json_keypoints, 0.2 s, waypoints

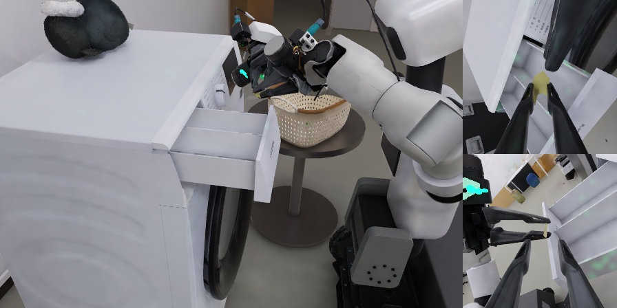R 341 60 890, 9 99 -14, 76 -16 -64, 27. L 332 97 887, 77 -32 -56, -64 -36 -68, 14. Camera 324 762 1190, 8 -83 -56, -100 -10 0
{"right": {"points": [330.4, -58.6, 907.0, 323.5, 63.6, 905.2, 359.3, 55.9, 875.0]}, "left": {"points": [240.2, 135.2, 954.2, 321.2, 91.2, 875.5, 343.1, 103.5, 898.5]}}

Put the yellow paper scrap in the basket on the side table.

{"right": {"points": [329.9, -54.6, 907.0, 323.2, 67.5, 905.4, 359.5, 59.7, 875.1]}, "left": {"points": [240.1, 135.2, 954.1, 322.3, 91.7, 876.7, 341.8, 102.7, 897.2]}}
